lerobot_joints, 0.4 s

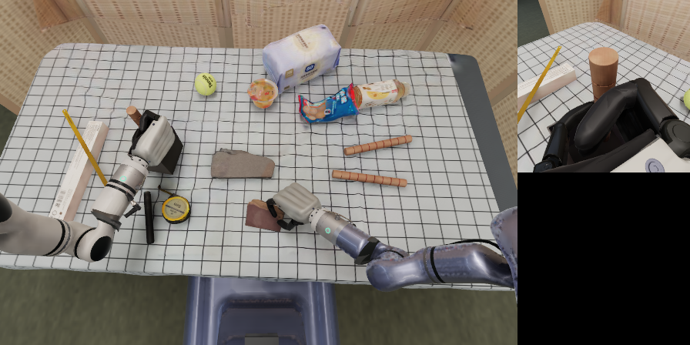R joints 44 -99 3 -83 -70 43 -7, 294 -36 7, -33 51 -80, 83 56 2, 10, tips -5 96 111, -20 107 139, -22 77 84, -37 81 73, -51 82 59. L joints -53 -90 16 -74 54 79 91, 499 301 134, 63 56 -53, 67 -74 2, 22, tips -4 93 119, 16 115 145, 16 79 82, 31 83 70, 47 86 60. Camera 142 7 739, 36 1 -93, 1 -100 -1
{"right_j1.pos": 43.6, "right_j2.pos": -99.4, "right_j3.pos": 2.6, "right_j4.pos": -83.1, "right_j5.pos": -70.3, "right_j6.pos": 42.9, "right_j7.pos": -7.3, "right_grip.pos": 10, "right_thumb_x.pos": -5.4, "right_thumb_y.pos": 95.5, "right_thumb_z.pos": 110.9, "right_index_x.pos": -19.8, "right_index_y.pos": 107.1, "right_index_z.pos": 139.2, "right_middle_x.pos": -21.6, "right_middle_y.pos": 76.9, "right_middle_z.pos": 84.5, "right_ring_x.pos": -37.2, "right_ring_y.pos": 81.5, "right_ring_z.pos": 73.1, "right_little_x.pos": -51.0, "right_little_y.pos": 81.7, "right_little_z.pos": 58.8, "left_j1.pos": -52.7, "left_j2.pos": -90.2, "left_j3.pos": 16.4, "left_j4.pos": -74.1, "left_j5.pos": 53.7, "left_j6.pos": 78.5, "left_j7.pos": 90.9, "left_grip.pos": 21, "left_thumb_x.pos": -4.1, "left_thumb_y.pos": 92.9, "left_thumb_z.pos": 119.5, "left_index_x.pos": 16.2, "left_index_y.pos": 115.2, "left_index_z.pos": 144.9, "left_middle_x.pos": 16.0, "left_middle_y.pos": 79.3, "left_middle_z.pos": 81.7, "left_ring_x.pos": 31.4, "left_ring_y.pos": 83.5, "left_ring_z.pos": 70.3, "left_little_x.pos": 47.1, "left_little_y.pos": 86.4, "left_little_z.pos": 59.8}

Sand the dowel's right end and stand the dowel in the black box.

{"right_j1.pos": 43.8, "right_j2.pos": -99.4, "right_j3.pos": 2.5, "right_j4.pos": -83.1, "right_j5.pos": -69.8, "right_j6.pos": 42.5, "right_j7.pos": -7.7, "right_grip.pos": 11, "right_thumb_x.pos": -5.4, "right_thumb_y.pos": 95.5, "right_thumb_z.pos": 110.9, "right_index_x.pos": -19.8, "right_index_y.pos": 107.0, "right_index_z.pos": 139.1, "right_middle_x.pos": -21.6, "right_middle_y.pos": 76.9, "right_middle_z.pos": 84.5, "right_ring_x.pos": -37.2, "right_ring_y.pos": 81.5, "right_ring_z.pos": 73.1, "right_little_x.pos": -51.0, "right_little_y.pos": 81.7, "right_little_z.pos": 58.8, "left_j1.pos": -52.5, "left_j2.pos": -90.9, "left_j3.pos": 16.4, "left_j4.pos": -73.4, "left_j5.pos": 53.7, "left_j6.pos": 78.1, "left_j7.pos": 90.8, "left_grip.pos": 49, "left_thumb_x.pos": -2.6, "left_thumb_y.pos": 87.1, "left_thumb_z.pos": 127.8, "left_index_x.pos": 15.9, "left_index_y.pos": 125.2, "left_index_z.pos": 147.8, "left_middle_x.pos": 16.0, "left_middle_y.pos": 79.3, "left_middle_z.pos": 81.7, "left_ring_x.pos": 31.4, "left_ring_y.pos": 83.5, "left_ring_z.pos": 70.3, "left_little_x.pos": 47.1, "left_little_y.pos": 86.4, "left_little_z.pos": 59.8}
